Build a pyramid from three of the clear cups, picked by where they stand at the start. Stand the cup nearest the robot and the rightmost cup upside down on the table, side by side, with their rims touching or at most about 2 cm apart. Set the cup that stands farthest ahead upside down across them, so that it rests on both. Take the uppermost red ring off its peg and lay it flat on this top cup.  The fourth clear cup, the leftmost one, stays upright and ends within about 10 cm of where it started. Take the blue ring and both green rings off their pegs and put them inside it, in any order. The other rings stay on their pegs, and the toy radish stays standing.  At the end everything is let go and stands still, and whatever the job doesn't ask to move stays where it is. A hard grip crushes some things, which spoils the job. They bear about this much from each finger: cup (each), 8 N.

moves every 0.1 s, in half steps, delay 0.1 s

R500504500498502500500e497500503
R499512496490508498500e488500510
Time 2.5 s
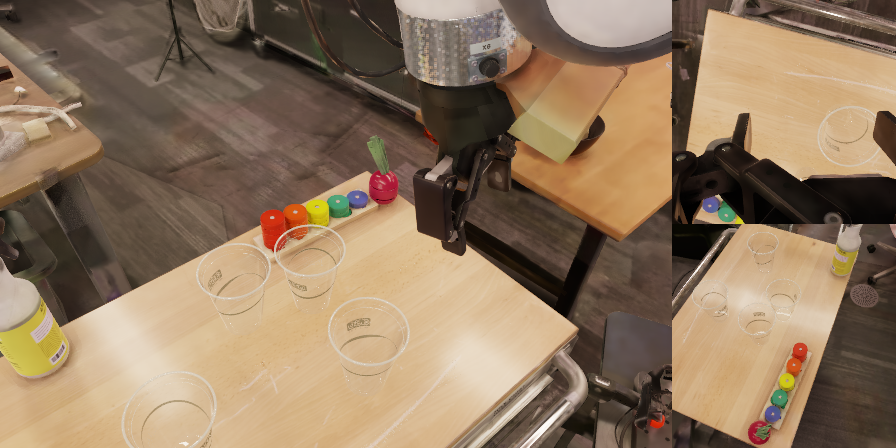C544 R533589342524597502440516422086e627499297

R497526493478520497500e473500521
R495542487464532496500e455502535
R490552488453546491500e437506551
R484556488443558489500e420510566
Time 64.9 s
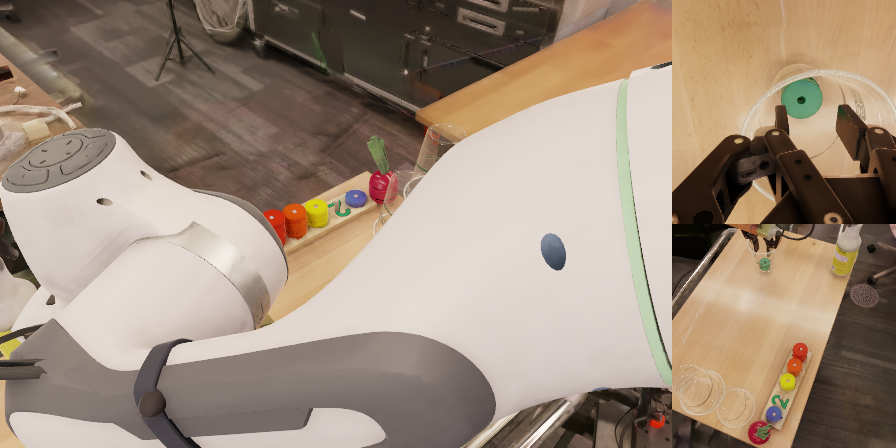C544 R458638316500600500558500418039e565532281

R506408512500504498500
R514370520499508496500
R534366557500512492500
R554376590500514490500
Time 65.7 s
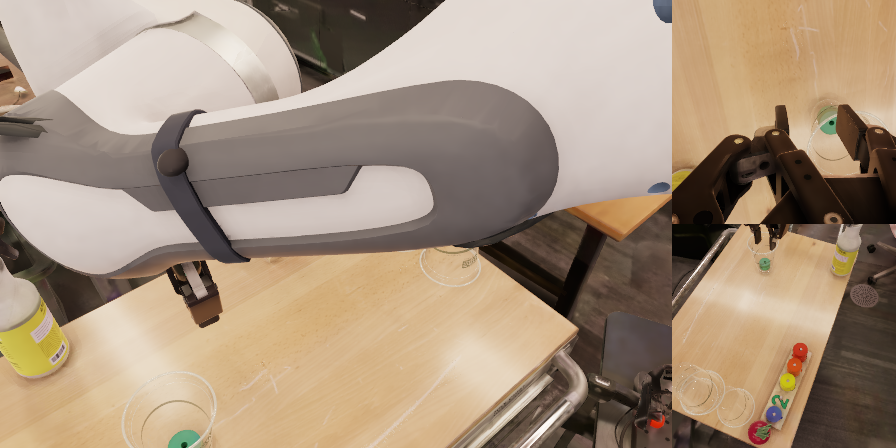C544 R466612340505600506549503413039e570525287

R583518650495504493526
R584524648495502493526
R582530647495502493524
R577536651497502493515
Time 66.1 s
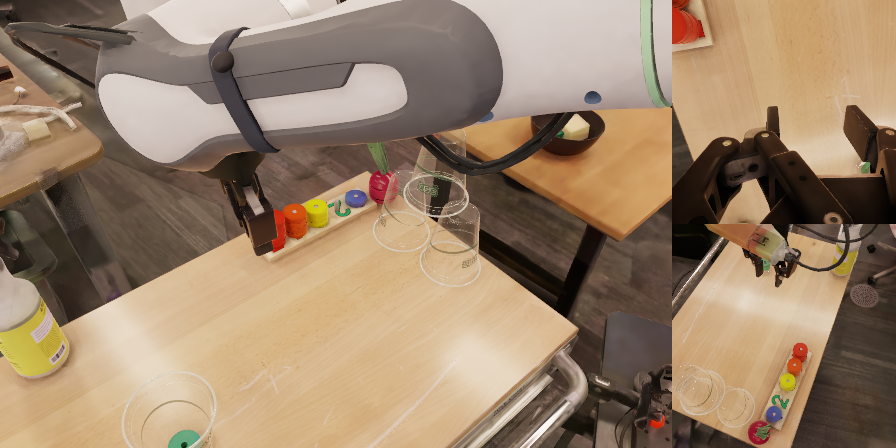C544 R479614368510599506544501410058e568525296

R574542652499502494507
R572548654499502494500
R565552656501504494500
R559554659503504495500
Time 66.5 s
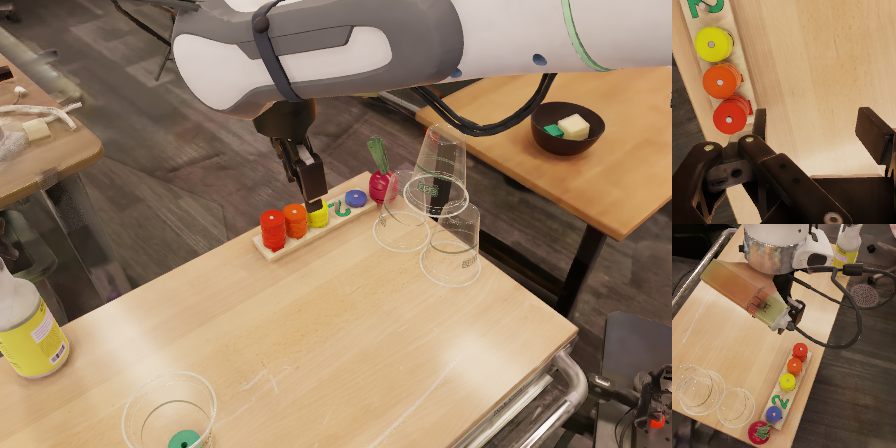C544 R492619389515599506540500408065e566527304

R551560657503504495500e470562590
R545568654501504496500e472570598
R531566626
R520560601500500500500
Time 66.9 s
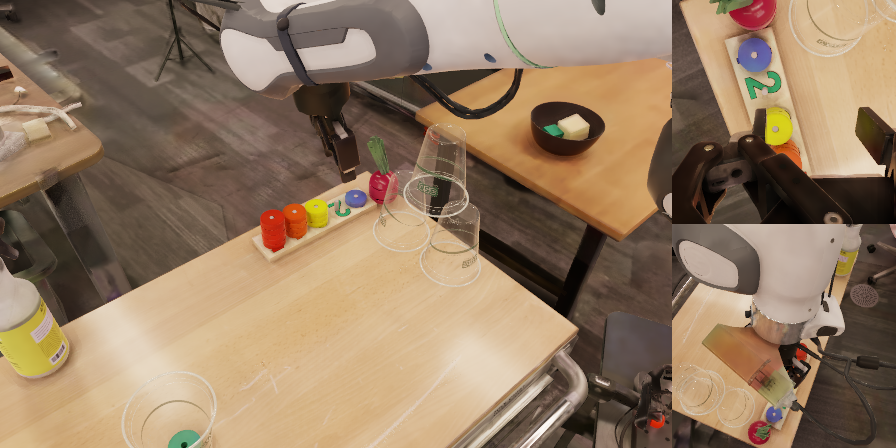C544 R503626412520598507535500406065e563534315

R499540559
R482524527499496506500
R472512508498494508500
R473508500496494507500
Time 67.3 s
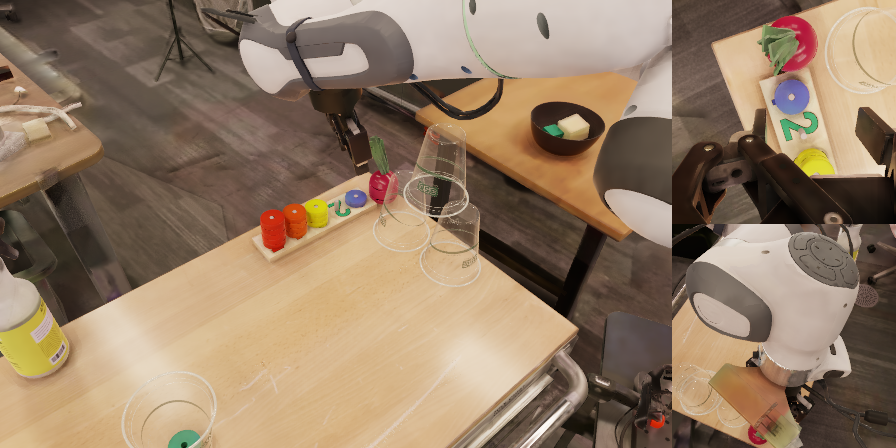C544 R507631421523597509534500406065e561540322

R477506501496496507500
R484508500496496507500
R487508501496496507500
R493508505497498505500
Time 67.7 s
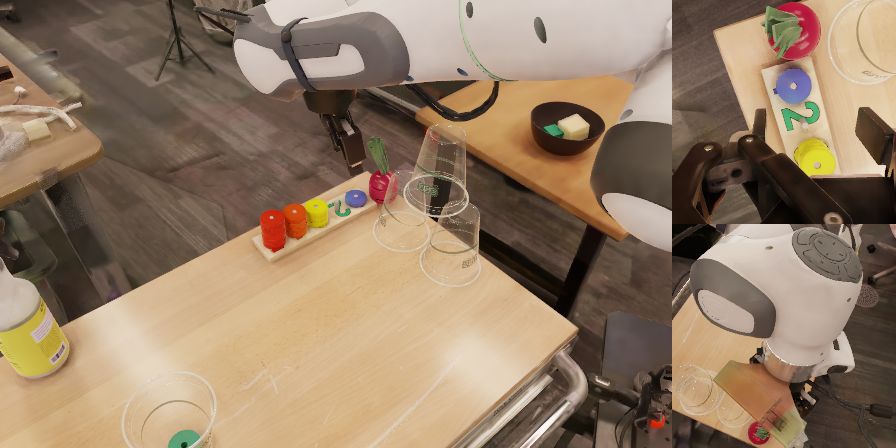C544 R505631421521597508535500406065e561540322

R497504505
R497502503
hold
hold
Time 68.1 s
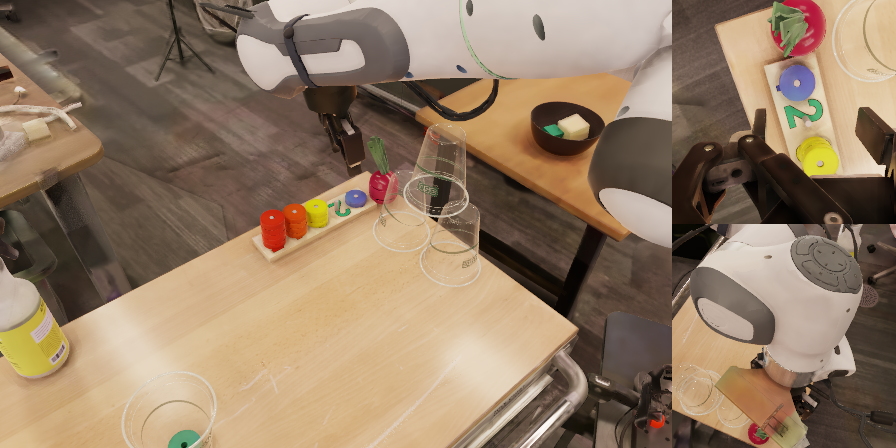C544 R505632422519598507535500406065e561541323

hold
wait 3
R508518502
R511538505
R519568508
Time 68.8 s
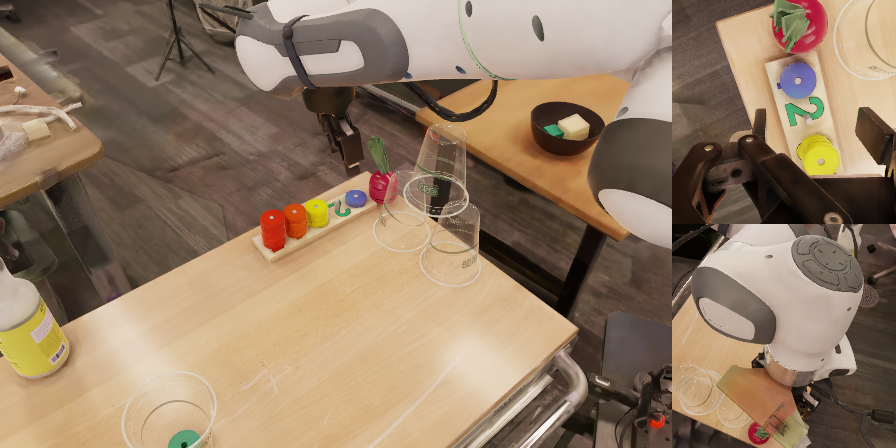C544 R504633422519598507535500406065e561541323

R527594508
R527592506
R526582504
R520556502
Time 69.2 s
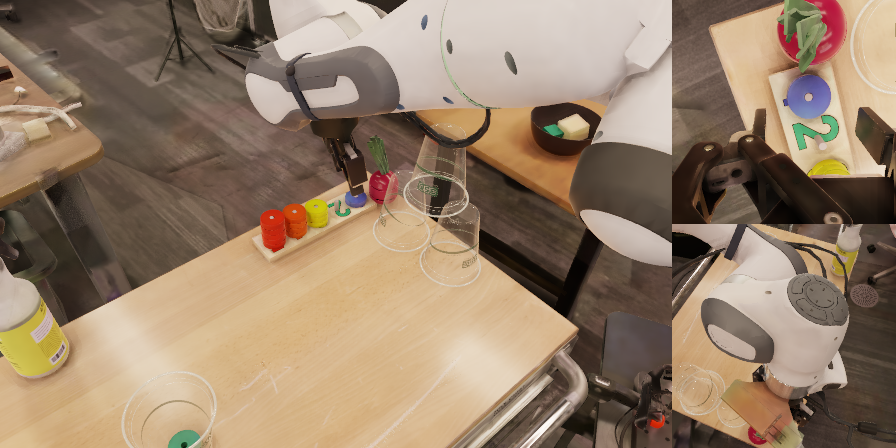C544 R507645423520598508535500406065e559545324

R515536499
R509518496
R507506495
R506500493
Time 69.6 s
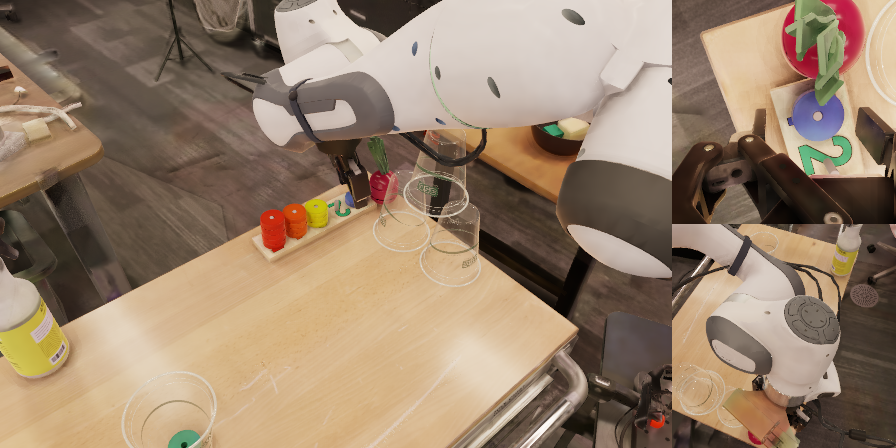C544 R508651424520598508535501406065e558548325

R506500493
R506500493
R508500494
R506498493498500502460
R506498493498500502460
R503496495498500502461
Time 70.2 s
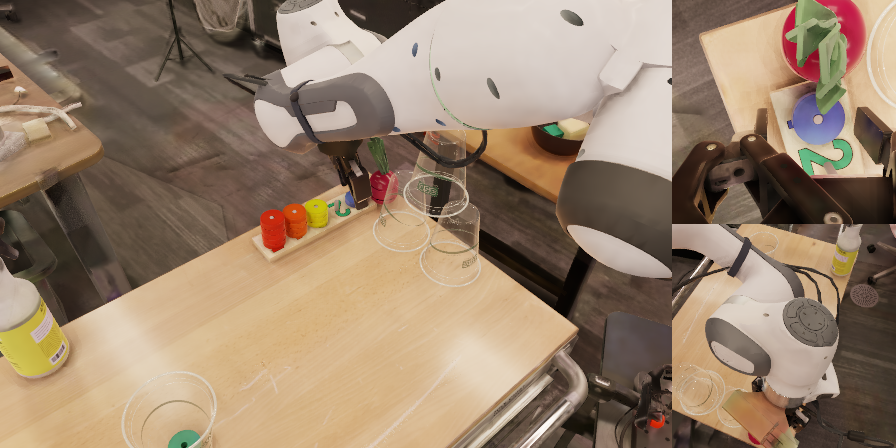C544 R509652424520598508535500406059e558548325

R501494494500500502470
R499494496500500502479
R499496496500500500488
R500498498500500500490
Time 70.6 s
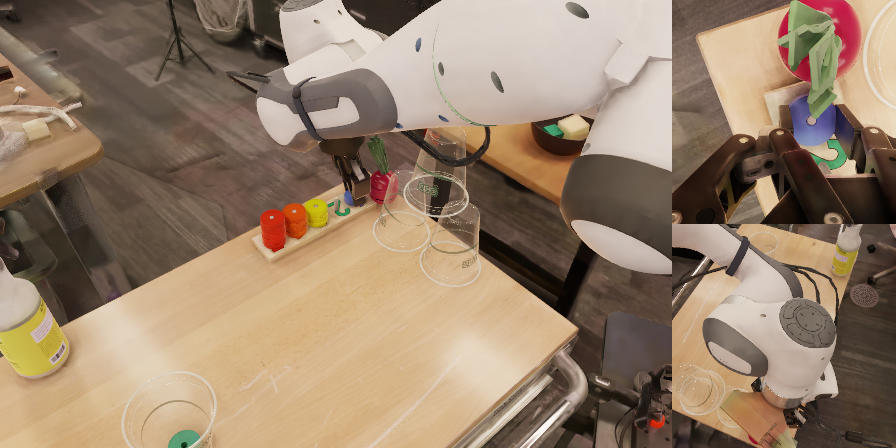C544 R509652424519598507535500406035e558547325

R500500498500500498490
R502500500500500498490
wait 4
R505494497
R508486494
R510476494
R510468494
R506446493
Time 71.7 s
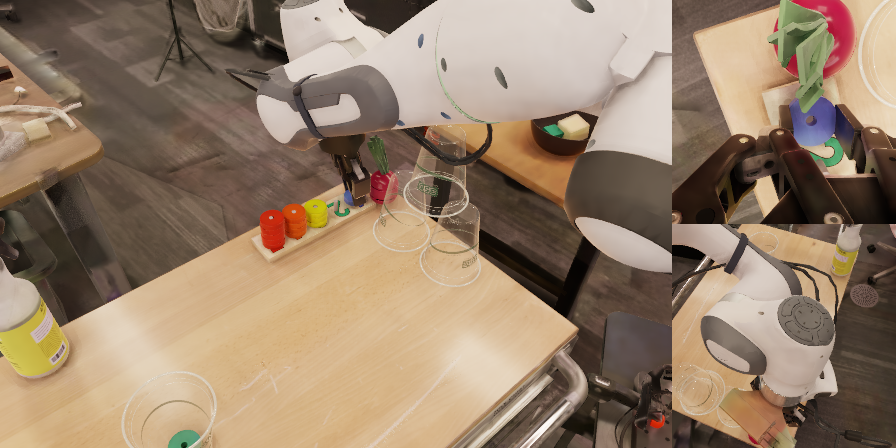C544 R509650423519598507535500406035e558546324

R502430492
R504442491
R506460491
R512480494
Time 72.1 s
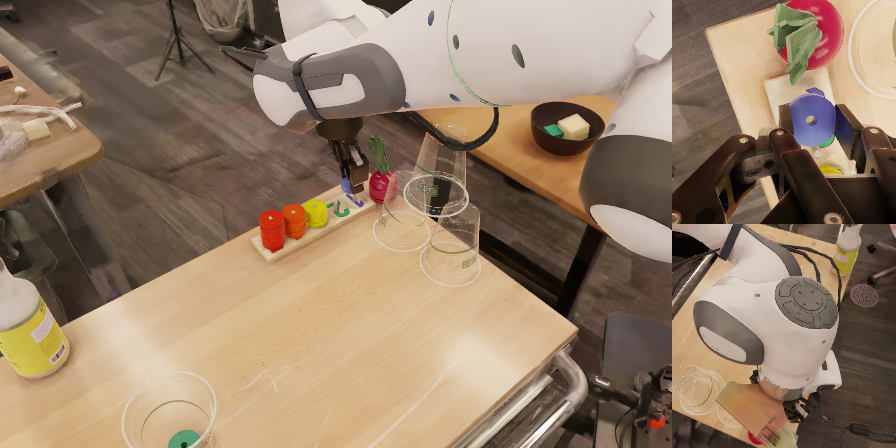C544 R507643422517598508536501407035e560543323

R515492497
R515496497499502494490
R513496499
R510494500
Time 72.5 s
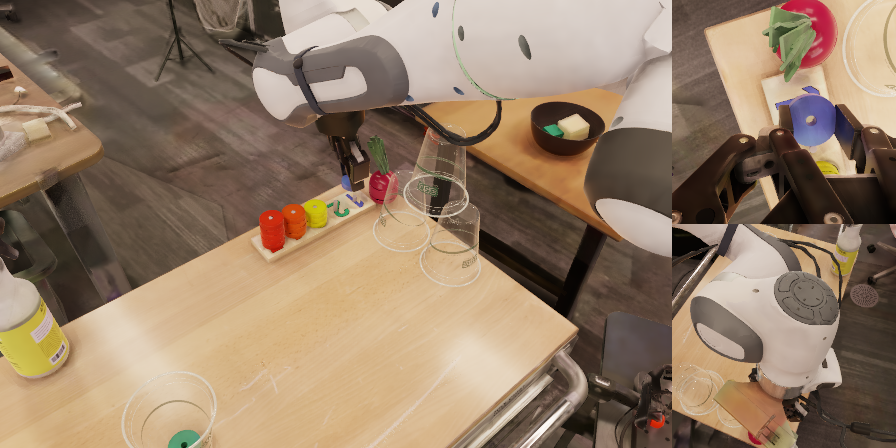C544 R508642422518598507536501407035e560542323

R506494499
R502496500
hold
hold
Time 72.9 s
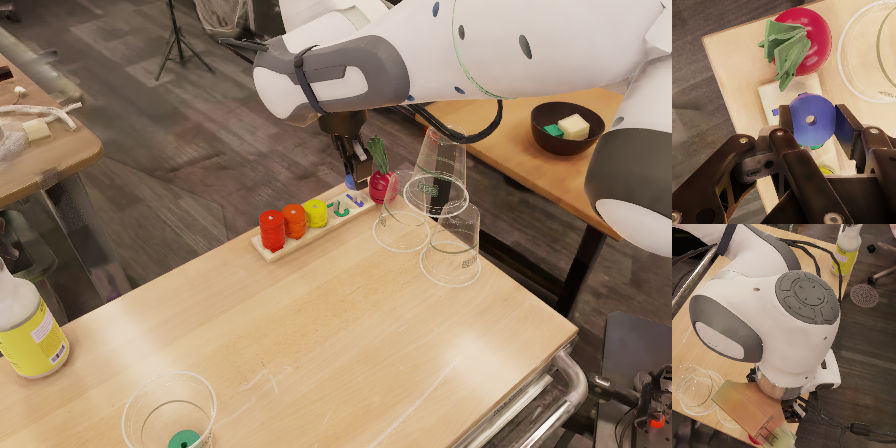C544 R509641422519598507536500407035e560542322

hold
hold
hold
R493480496
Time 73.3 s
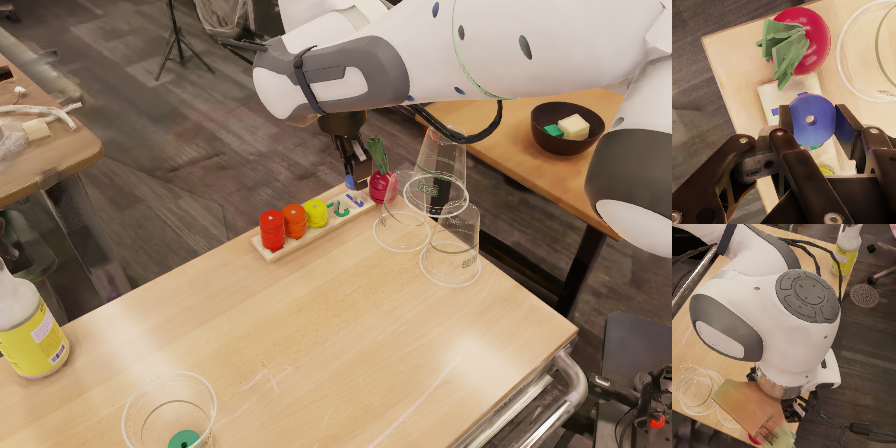C544 R509641422520598507535500406035e560541322

R488460491500500502490
R470430458499500506490
R457406429496500509490
R443402391495500511490
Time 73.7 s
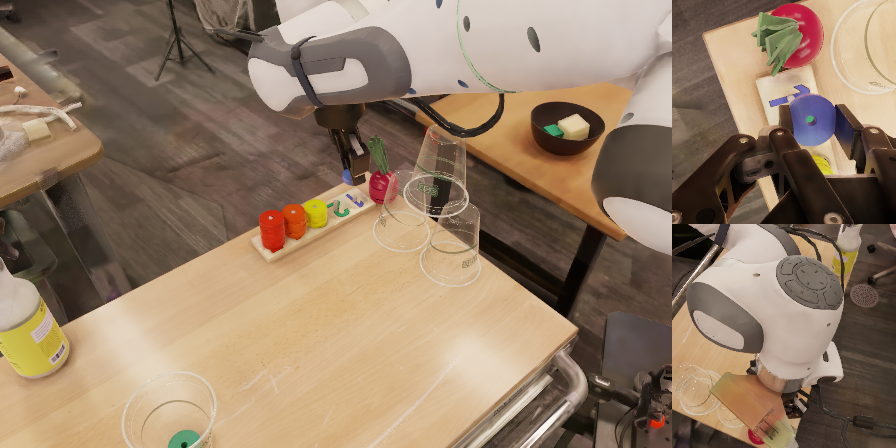C544 R507636420519598508535500406035e561539320

R437410363495498511490
R439428345493500511490
R440442337494500509490
R444452338494500509490
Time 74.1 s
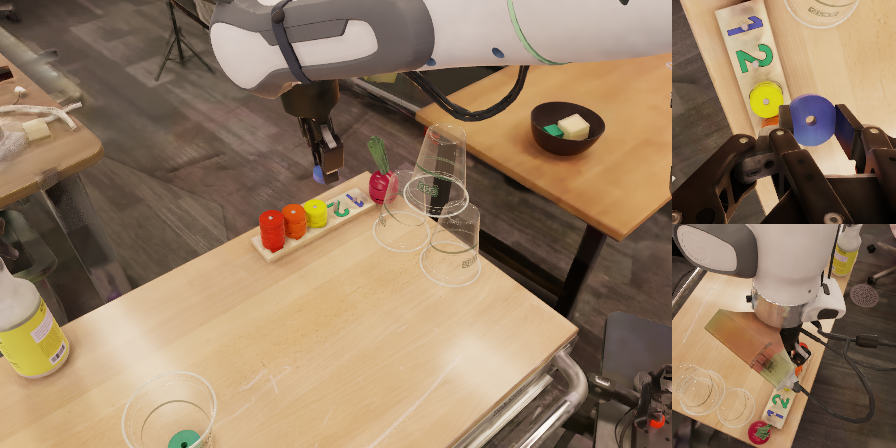C544 R495622401514599506535501406035e565531311

R445456342494500509490
R445460344494500509490
R444462346496500507490
R442466346496500507490
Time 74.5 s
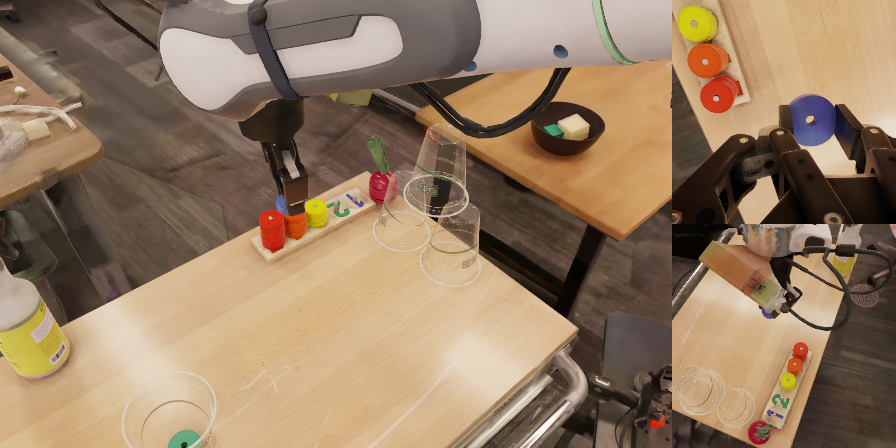C544 R483614373510599504536501407035e569524299

R441468345496500507490
R439474345496500507490
R436480346496502507490
R434492346494502509490
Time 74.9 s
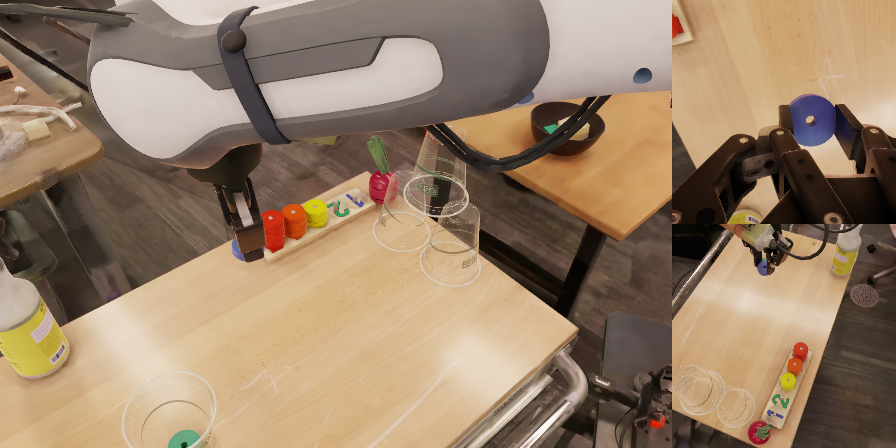C544 R474610352507600504536501407035e572521293

R428498344494500509490e502502472
R427522352493500511490
R423544360493500513490
R435578395495502511490
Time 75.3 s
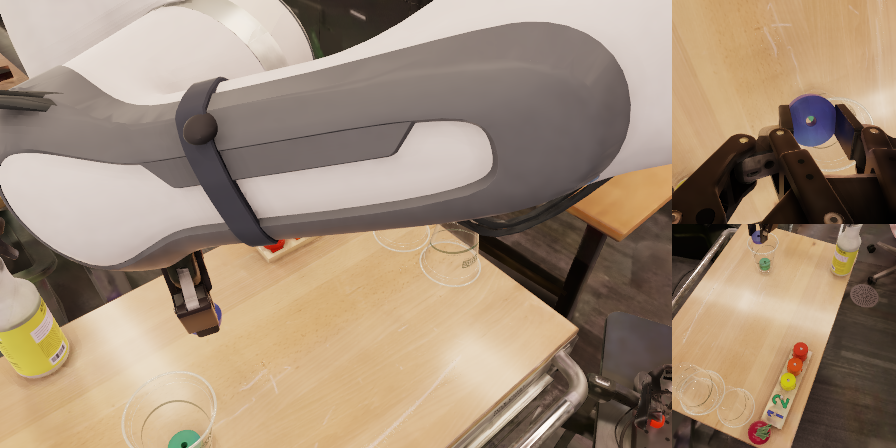C544 R466610328505600502536500407035e573522287

R444606428498502510490
R458622466498502508490
R469628491499502506490
R477610503499502506490
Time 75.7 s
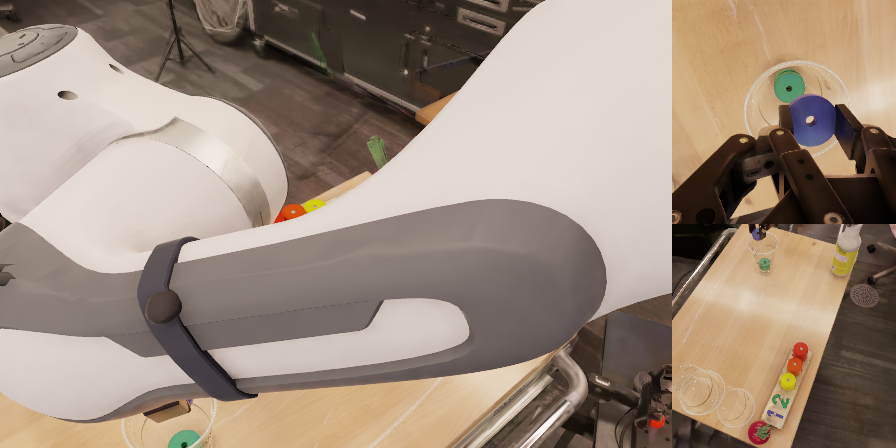C544 R461623316503600501536500407035e570526283

R480592506498500508490
R480562506496498507490
R481542502496498509490
R481526502496496509490
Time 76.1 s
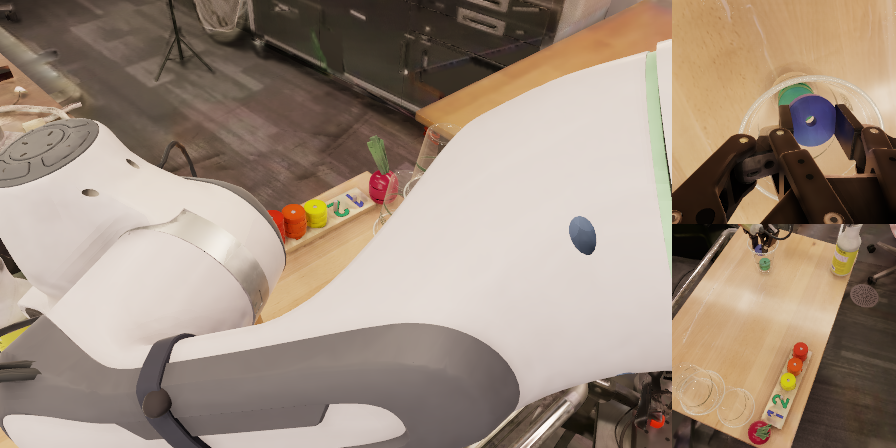C544 R460636316504600502534501406035e566531281

R484516500496496509490
R484514500494496507490
R485514501494496507490
R485514501494496507490
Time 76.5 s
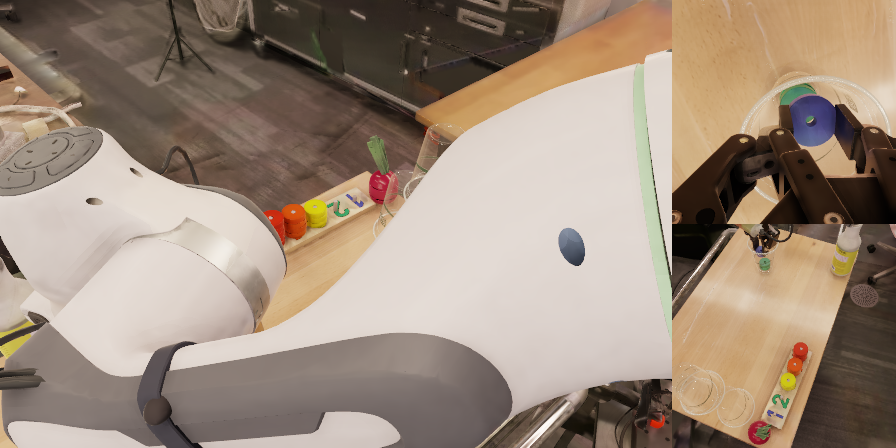C544 R460636316503600502534501406035e565531281

R485514501494496507490
R487512501497496505490
R491510502
R494506501
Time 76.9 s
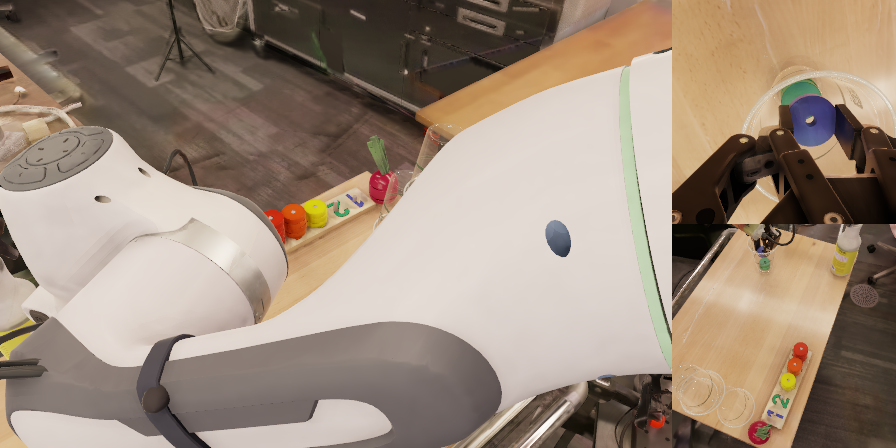C544 R458638316501600500535500406035e565531282

hold
hold
hold
hold
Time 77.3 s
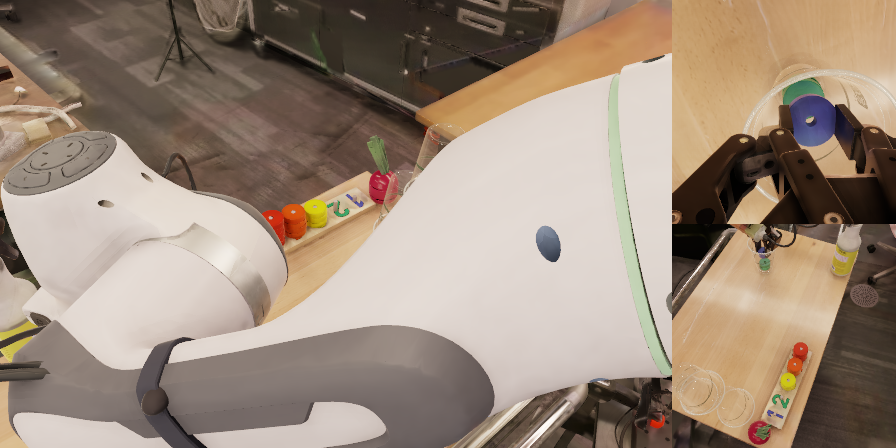C544 R458638316500600500536500407035e565532282

hold
R500498500500500500514
R500498500500500500505
R500498500500500500505
hold
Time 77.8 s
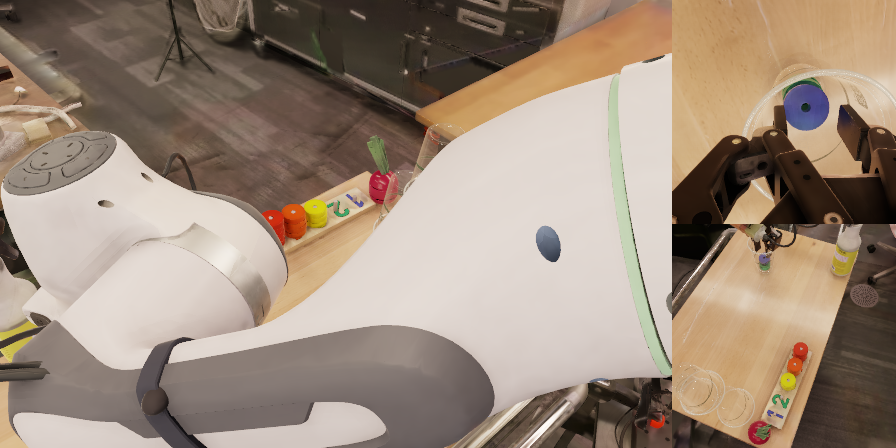C544 R458638316500600500536500407040e565532282

hold
hold
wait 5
R500474500
R500452500
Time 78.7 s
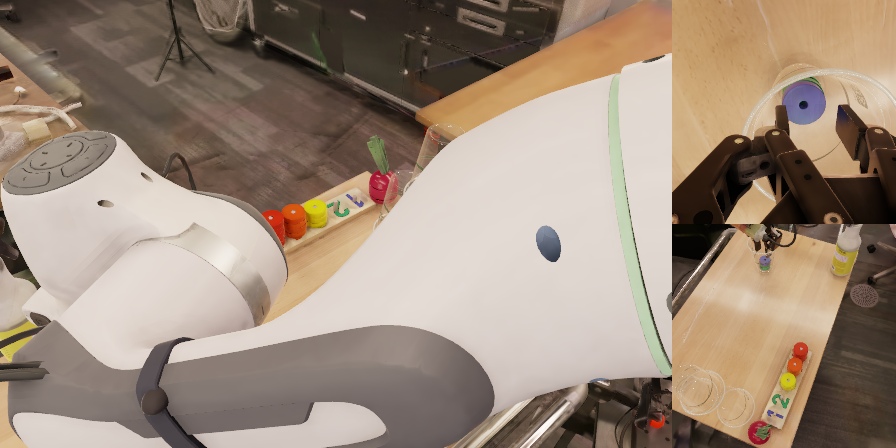C544 R458638316500600500536500407039e565531282

R504404511500498500500
R514364520500496498500
R528354558501490496500
R539362589499486494500
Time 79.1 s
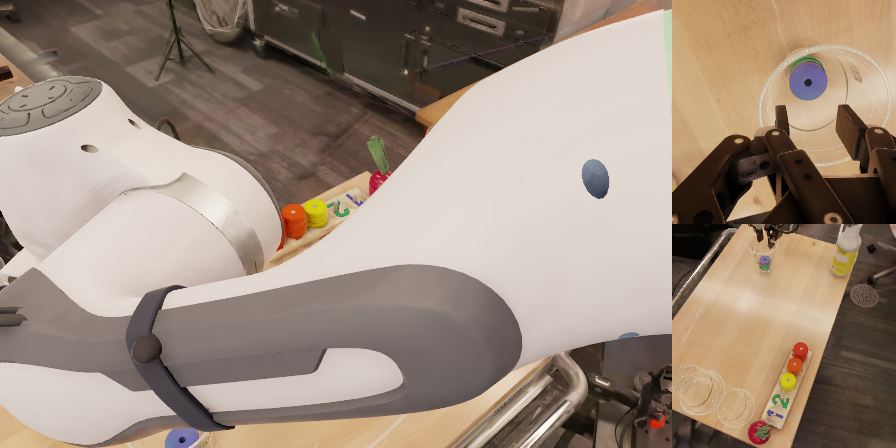C544 R456626318497600500537501407039e567529283

R551402628499484494500
R553438655500484492500
R556472670502484492500
R553494674502484492500
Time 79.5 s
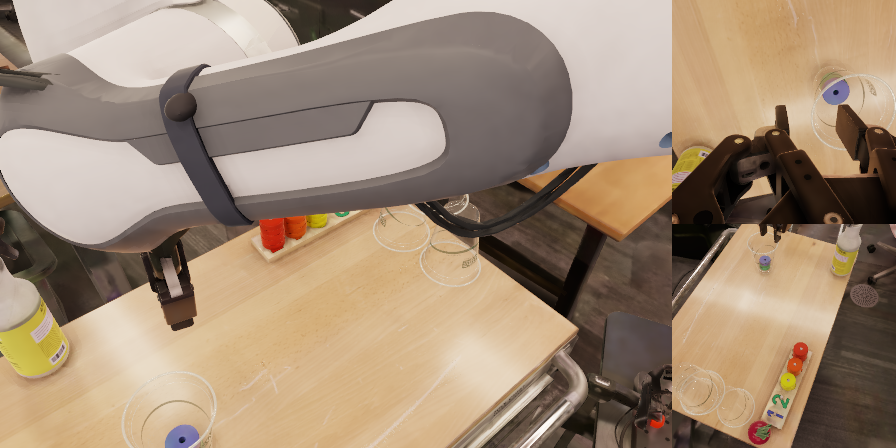C544 R460610337496600499543501410039e571523291

R552508672502486492526
R546516668502486492526
R541528665502486492524
R535538664502484492516
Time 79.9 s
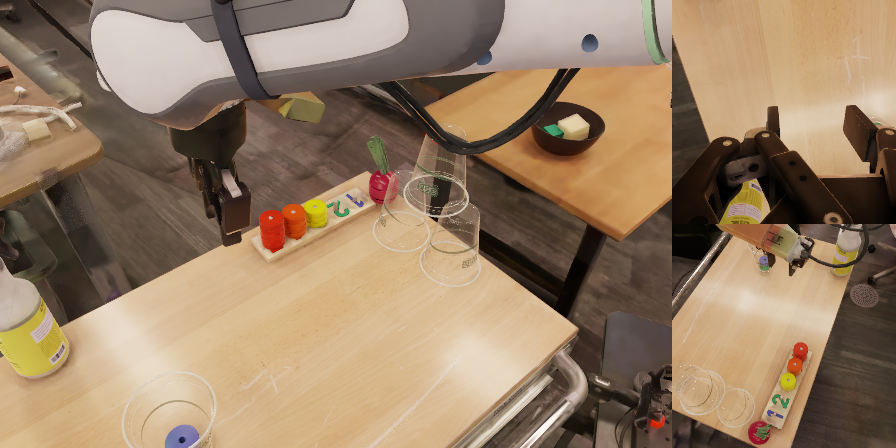C544 R468610365497600500549502413054e569524301

R530550658500484492507
R527560656499484494500
R517558623497486493500
R510554592497488493500
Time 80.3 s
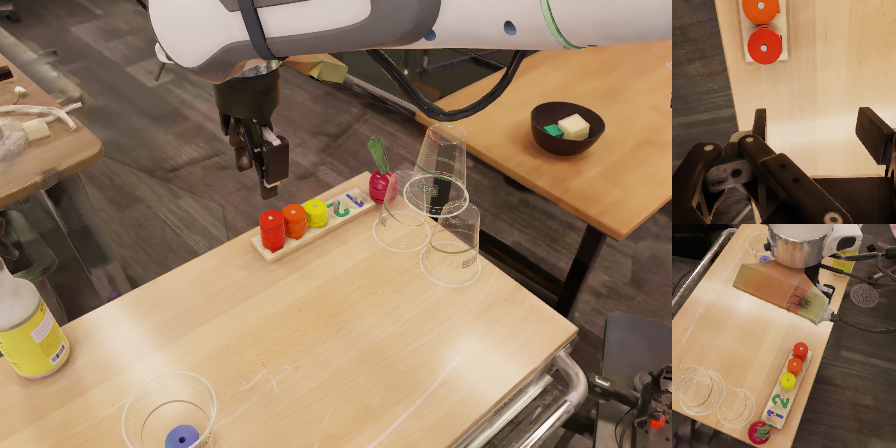C544 R475616390498600501555502417066e565530312

R500536547497492495500
R492520517499494496500
R490508498
R492502492
